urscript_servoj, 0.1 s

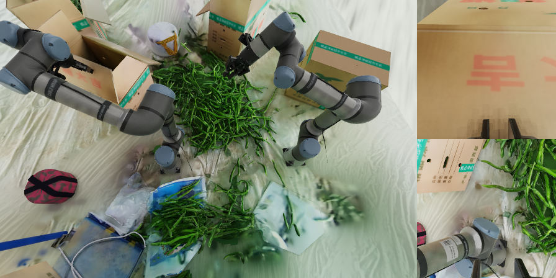R joints -24 -91 -73 -72 108 66, 293 83 557, -6 61 -79, 8 -78 -62, 33. L joints -20 -89 -62 -121 66 -83, 376 776 533, 38 -18 -91, 45 89 1, 21. Camera -295 231 1208, 37 -5 -93, -6 -100 3
servoj([-0.4147, -1.5863, -1.2717, -1.2566, 1.8839, 1.1432]) # right
rq_move(158) # right
servoj([-0.3500, -1.5606, -1.0888, -2.1075, 1.1438, -1.4468]) # left
rq_move(195) # left

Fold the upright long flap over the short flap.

rq_move(159) # right
servoj([-0.4030, -1.5647, -1.1281, -2.0508, 1.1601, -1.4968]) # left
rq_move(198) # left
